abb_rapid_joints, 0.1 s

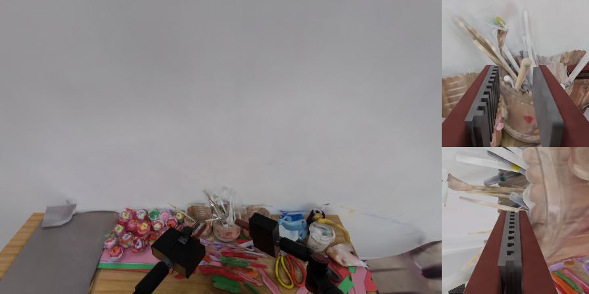R joints 115 -101 -70 -35 76 52 -30, 566 -62 109, 60 76 -24, -16 -19 -97, 0. L joints -71 -102 122 -90 23 0 -6, 517 76 167, 84 -52 -18, -52 -85 5, 19. Torso joints 661. Base. Camera 103 -1 829, 79 0 -61, -1 -100 -1
T_ROB_R: MoveAbsJ [115.0,-101.4,-70.3,-35.0,75.9,51.6,-29.9], vmax, fine, tool0;
T_ROB_R: g_MoveTo 0.0;
T_ROB_L: MoveAbsJ [-71.3,-102.2,122.0,-89.6,23.0,0.5,-5.9], vmax, fine, tool0;
T_ROB_L: g_MoveTo 18.5;
Set_torso [661.0];
Set_base [0.0,0.0,0.0];

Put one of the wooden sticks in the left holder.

T_ROB_R: MoveAbsJ [114.3,-101.6,-70.7,-36.1,75.0,50.9,-28.7], vmax, fine, tool0;
T_ROB_L: MoveAbsJ [-71.4,-102.2,121.9,-89.6,23.1,0.5,-5.9], vmax, fine, tool0;
T_ROB_L: g_MoveTo 20.1;
Set_base [0.0,0.1,0.0];
